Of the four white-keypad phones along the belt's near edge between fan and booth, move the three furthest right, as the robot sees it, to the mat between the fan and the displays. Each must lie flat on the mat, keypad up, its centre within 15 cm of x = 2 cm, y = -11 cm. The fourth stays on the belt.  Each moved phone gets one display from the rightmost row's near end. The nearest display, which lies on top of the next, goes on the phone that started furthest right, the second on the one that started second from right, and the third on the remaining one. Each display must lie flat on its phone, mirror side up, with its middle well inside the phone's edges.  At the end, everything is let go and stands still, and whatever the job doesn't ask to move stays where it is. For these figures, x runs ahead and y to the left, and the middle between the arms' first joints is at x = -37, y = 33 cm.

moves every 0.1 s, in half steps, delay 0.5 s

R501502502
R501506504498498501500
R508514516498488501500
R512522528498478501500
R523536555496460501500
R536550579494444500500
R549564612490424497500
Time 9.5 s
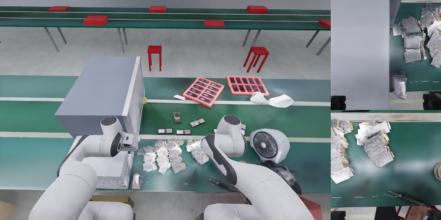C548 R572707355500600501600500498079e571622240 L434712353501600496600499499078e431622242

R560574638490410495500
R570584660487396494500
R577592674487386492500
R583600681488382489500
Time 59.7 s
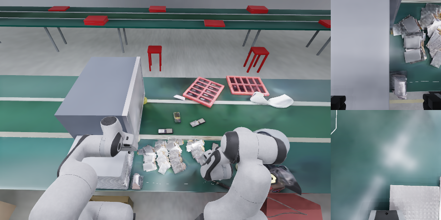C548 R581783357499600500451500587000e579631320 L434712353501600496600499499078e431622242

R495500510
R497504503
R496508501
R496508501
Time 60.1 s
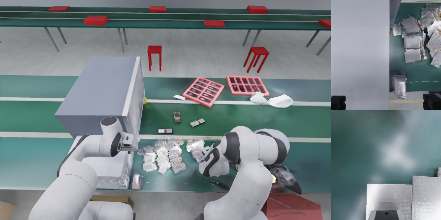C548 R577781363499600501451499587000e578630319 L434712353501600496600499499078e431622242

R497506503
R497502503
R499500504
hold
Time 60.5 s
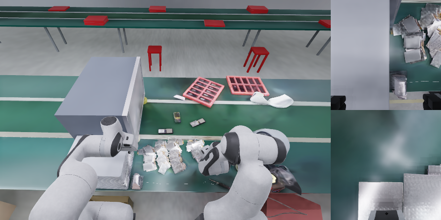C548 R577781365499600501452498588000e578630319 L434712353501600496600499499078e431622242

hold
hold
hold
R501504502
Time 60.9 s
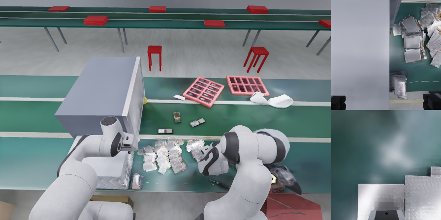C548 R576782365499600501452499588000e578631320 L434712353501600496600499499078e431622242

R501506504
R501510504
R501512504
R501514502
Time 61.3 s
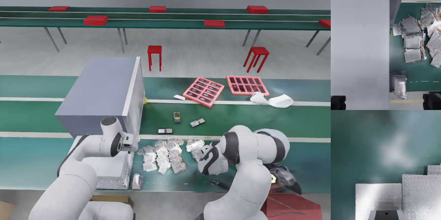C548 R576782365499600500453500588000e578631320 L434712353501600496600499499078e431622242

R501512502
R501512497
R501512496
R501508496
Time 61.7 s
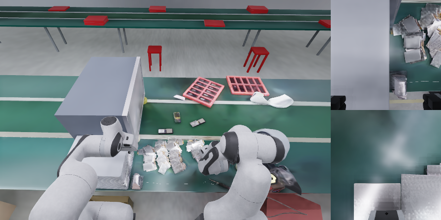C548 R576782366500600500453500588000e578631320 L434712353501600496600499499078e431622242

R499506498
R498504501
R498504501
R498504501
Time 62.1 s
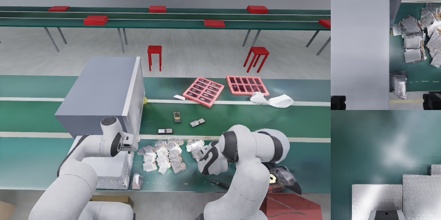C548 R576784365500600498453502588000e578632322 L434712353501600496600499499078e431622242

R498504501
R498504501
R499504498
hold
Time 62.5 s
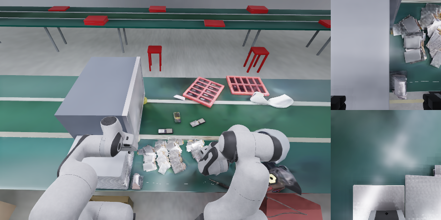C548 R577784365500600498453502588000e578633322 L434712353501600496600499499078e431622242

R502504493
R504502486
R507502478
R509502471
R513502464
R514504459
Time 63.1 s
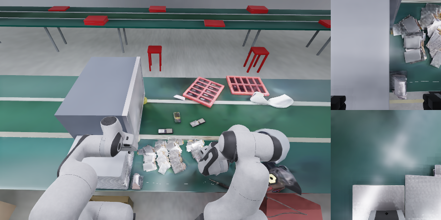C548 R577784365500600498453502588000e578633323 L434712353501600496600499499078e431622242

R516504454
R517504450
R517504444
R517504439
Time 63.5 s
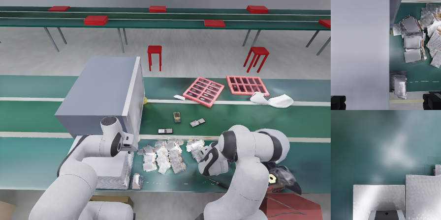C548 R577784365500600500453500588000e578633323 L434712353501600496600499499078e431622242

R518504435494500500500
R521504431494500500500
R520504428492500501500
R521504425492502501500
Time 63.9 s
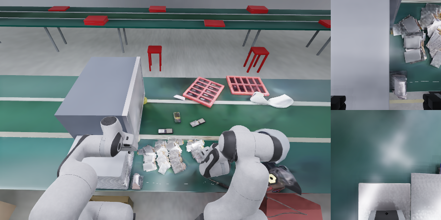C548 R578784364500600502453498588000e578633323 L434712353501600496600499499078e431622242

R519504426489502499500
R520504423489500499500
R520504421489500499500
R518504424489500499500
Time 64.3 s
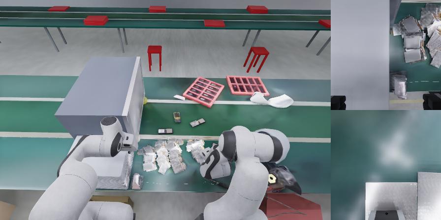C548 R579784362500600504452497588000e578633322 L434712353501600496600499499078e431622242

R514504430490500501500
R511502439490498501500
R510502442490498501500
R508502444490498501500
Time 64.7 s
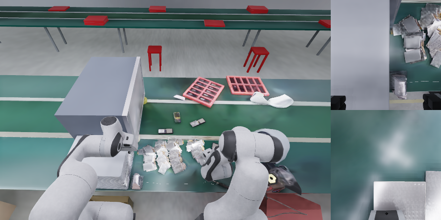C548 R580784361500600504453496588000e578633322 L434712353501600496600499499078e431622242

R508502444490498501500
R508502444490498501500
R508502444490498501500
R508502444490498501500
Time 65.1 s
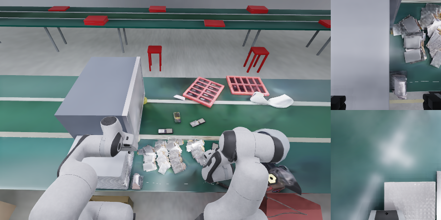C548 R581784358500600504454497589000e579633322 L434712353501600496600499499078e431622242

R505494471490498501500
R501486497490498501500
R498474505490498501500
R495462510492498501500
R489460523
R484460533
R486466532
R487474530
R491484518
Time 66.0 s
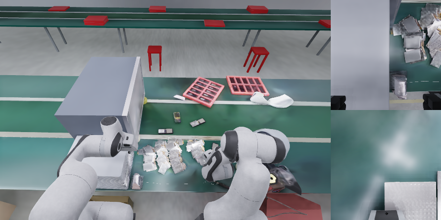C548 R581784359499600501454499589000e580632321 L434712353501600496600499499078e431622242

R497492510
R499498503
R499502498
hold
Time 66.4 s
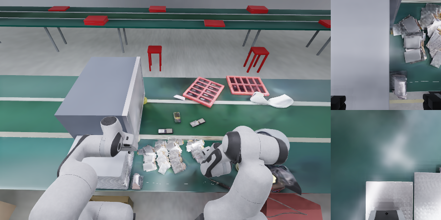C548 R578782363499600500453500588000e580631320 L434712353501600496600499499078e431622242

hold
hold
hold
hold
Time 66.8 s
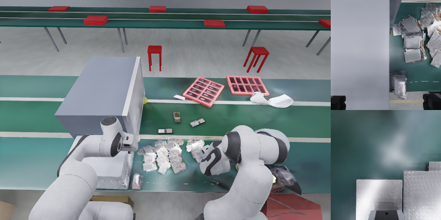C548 R577782365499600500453499588000e580631320 L434712353501600496600499499078e431622242

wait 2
R501500504
R500502506
R500506506
R499510504
R499512503
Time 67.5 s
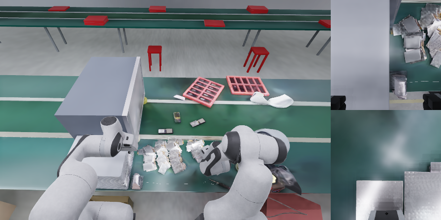C548 R577782365499600500453500588000e580631320 L434712353501600496600499499078e431622242

R498514501
R499514498
R499514496
R499510496
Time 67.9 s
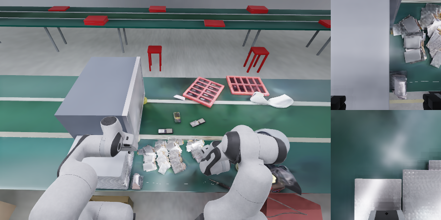C548 R578782366500600500453500588000e580631320 L434712353501600496600499499078e431622242

R497506499
R496504501
R496504501
R496504501
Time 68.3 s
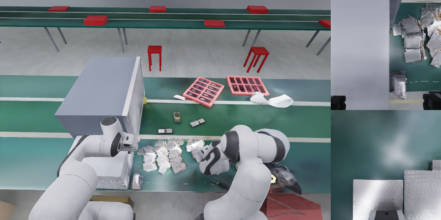C548 R578783366500600499453501588000e580632322 L434712353501600496600499499078e431622242

R496504501
R498504501
R497504499
R501502491
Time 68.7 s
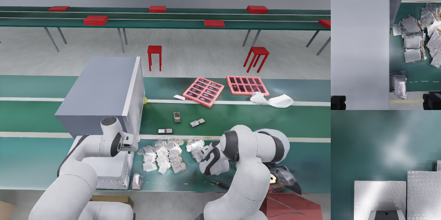C548 R578784365500600498453502588000e579633322 L434712353501600496600499499078e431622242

R503502484
R505502479
R509502471
R511502464
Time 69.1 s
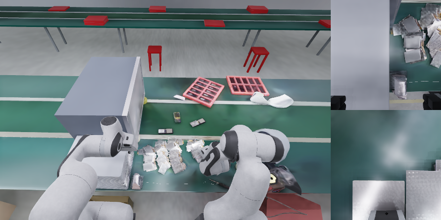C548 R578784365500600499453501588000e579633322 L434712353501600496600499499078e431622242

R515502459
R515502452
R518502447
R518502443
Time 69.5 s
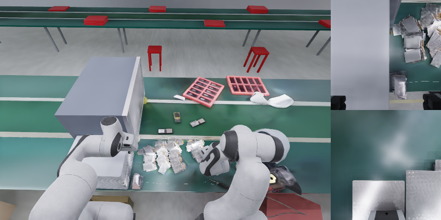C548 R578784365500600500453500588000e579633323 L434712353501600496600499499078e431622242

R519502438493498498500
R520502434493498498500
R520502430491498499500
R521502425491498499500
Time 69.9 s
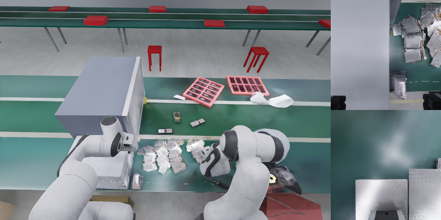C548 R578784365499600502454498589000e579633323 L434712353501600496600499499078e431622242

R522502423489498499500
R520502423489496499500
R520504423487496500500
R518504422489494499500
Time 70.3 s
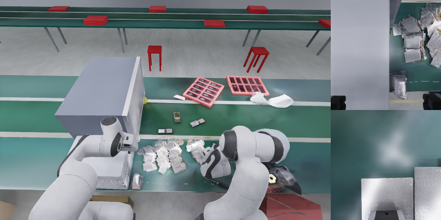C548 R579784364500600504455497589000e579633323 L434712353501600496600499499078e431622242

R516504425490494501500
R514502430490494501500
R509502440490492501500
R508502442490492501500
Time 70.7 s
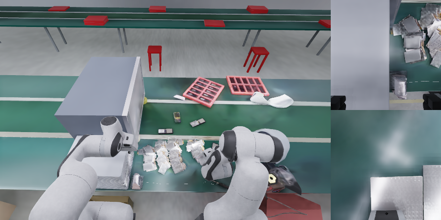C548 R581784361500600504456496590000e579633322 L434712353501600496600499499078e431622242

R506502445490492501500
R507500447490492501500
R507500447490492501500
R507500447490492501500
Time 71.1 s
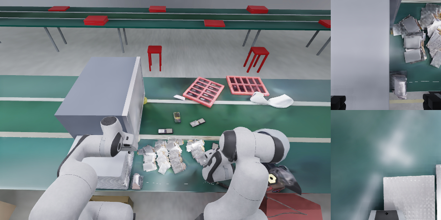C548 R582784359500600504457496590000e579633322 L434712353501600496600499499078e431622242

R507500447490492501500
R504494473490494501500
R499486498490494501500
R496474499490494501500
R489462499490492501500
R475460502494492500500
R465460502497492499500
R456464500499494498500
R447470499
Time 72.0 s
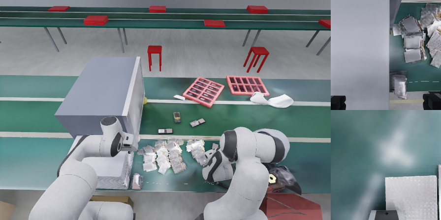C548 R582784358500600503456497590000e579633322 L434712353501600496600499499078e431622242

R442474497
R442474497
R454478497
R465480497
